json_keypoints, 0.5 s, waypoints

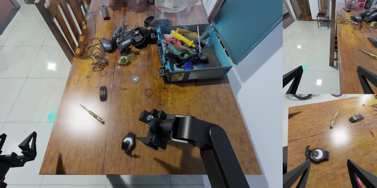R 563 -185 117, 26 73 -63, 95 -33 1, 68. L 557 230 115, 94 1 -35, 2 -100 1, 99. Base. Camera 421 -180 611, 49 -2 -87, -5 -100 0
{"right": {"points": [531.5, -273.0, 192.8, 521.3, -171.0, 116.5, 604.3, -199.6, 117.8]}, "left": {"points": [444.3, 228.7, 157.7, 557.7, 170.4, 116.3, 555.6, 289.8, 114.7]}, "base": [0.0, 0.0, 0.000]}

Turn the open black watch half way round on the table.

{"right": {"points": [565.6, -268.0, 197.5, 521.7, -183.1, 112.2, 611.4, -182.6, 113.7]}, "left": {"points": [444.3, 228.6, 157.9, 557.7, 170.3, 116.5, 555.6, 289.7, 114.9]}, "base": [-0.1, -0.5, 0.000]}
